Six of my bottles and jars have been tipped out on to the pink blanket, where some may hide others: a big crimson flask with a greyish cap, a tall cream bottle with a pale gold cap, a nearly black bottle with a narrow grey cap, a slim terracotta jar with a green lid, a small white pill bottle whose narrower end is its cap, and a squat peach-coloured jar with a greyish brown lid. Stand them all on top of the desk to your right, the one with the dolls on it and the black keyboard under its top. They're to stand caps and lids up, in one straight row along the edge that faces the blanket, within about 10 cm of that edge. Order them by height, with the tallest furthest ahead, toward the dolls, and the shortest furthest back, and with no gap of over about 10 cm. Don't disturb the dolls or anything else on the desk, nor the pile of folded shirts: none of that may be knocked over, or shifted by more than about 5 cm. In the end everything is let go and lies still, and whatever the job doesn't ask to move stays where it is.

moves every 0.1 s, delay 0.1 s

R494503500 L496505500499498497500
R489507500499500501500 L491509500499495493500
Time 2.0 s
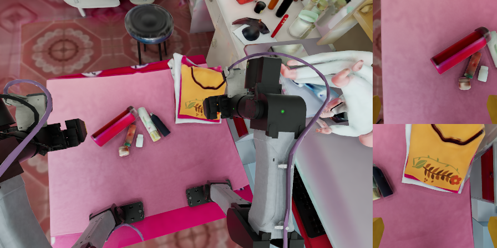C571 R540621303489588546598501522093 L425621279488588546598502521093

R481512500498501502500 L486515499498492488500
R476513501498502502500 L484520499498490484500
R470515502499503503500 L485523498499488480500
R467517503500504503500 L485523498500487478500
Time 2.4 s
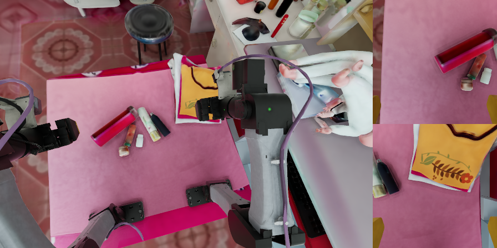C571 R532626303486590541597504524093 L417626278492591541594493533093

R477512504501505502500 L492516500501491482500
R476510504502506502500 L495513501502492483500
R473510505503507503500 L497512500503493483500
R465517504501506503500 L495513498503491482500
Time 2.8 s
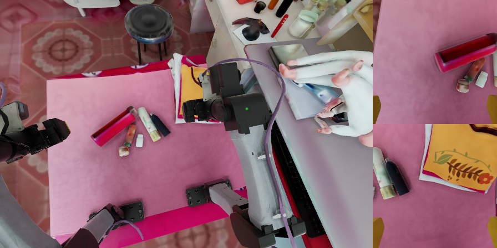C571 R522632303485591539597506523093 L412630277500591541588480543093

R475512504501505502500 L497511498502493485500
R476511507502507502500 L498510499503493485500
R472514508501507502500 L498509498503493485500
R464520506500506502500 L494511496503490483500
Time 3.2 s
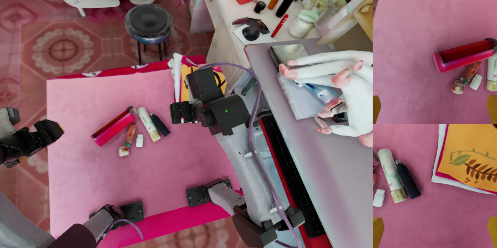C571 R513636302484591539597508521093 L408634275506590542581471551093

R472516506500505502500 L497510498503493485500
R473515506501507502500 L498509498504493485500
R470514506502508502500 L497508497505492484500
R462519505501507502500 L494509496505490483500
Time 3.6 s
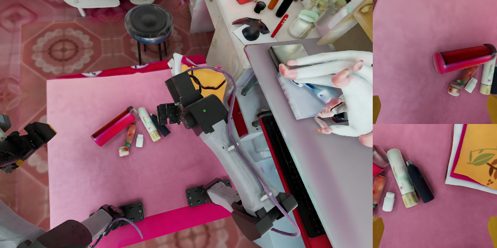C571 R501642302483591538598510519093 L403637273511588545571461559093

R471516505500506502500 L497508498504492485500
R473516506500508502500 L499507498505492485500
R471516505500508503500 L498506497506492484500
R462519503500508503500 L494507495506489483500
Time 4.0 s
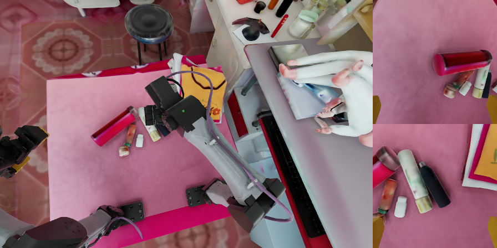C571 R492647302483592537598512516093 L400639271515586548563454563093

R470516503500507502500 L497506497505492485500
R471515503500509503500 L499506497506492484500
R469514504499510504500 L498504496507491484500
R462517502499510504500 L495505494508489483500
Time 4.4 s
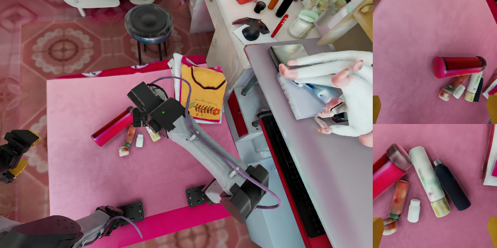C571 R481655301484593534599514510093 L395642268518583554550446568093

R469512503499509504500 L498504497507492485500
R467507504499511505500 L499503497508492485500
R465505505499513506500 L497503497508491485500
R457509503498514506500 L494504494509489484500
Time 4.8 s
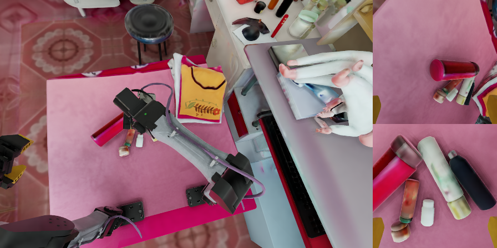C571 R472660301484594531599516502093 L391643265519579558540440569093

R468509501498512505500 L497503496508491486500
R469510501496515504500 L498502497508491486500
R467508502494518505500 L497500497509491486500
R467507502494516505500 L497500497509491486500
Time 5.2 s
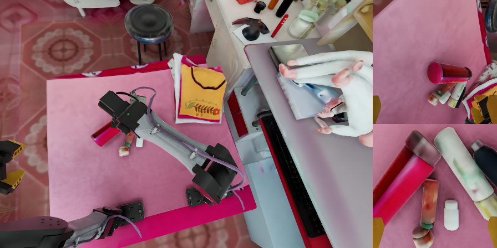C571 R461664301483594529597521489093 L388645262519575563528434570093

R469512496490518503500 L497501496509491486500
R473513493488520502500 L499500497509492486500
R478509493489517502500 L501499499508494488500
R482510490488518501500 L504498502507496490500
